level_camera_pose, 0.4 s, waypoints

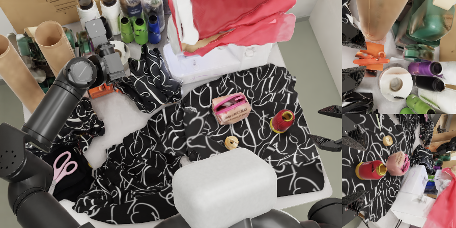R 419 1181 419, -78 47 41, 46 0 89, 78. L -214 1182 579, -25 91 34, 92 11 38, 32. Camera 1305, 0 93 36, 100 0 0
R605795355422547541546500589078 L447795395475591534592511538032

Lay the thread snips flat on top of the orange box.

L453787371476591534592510537065
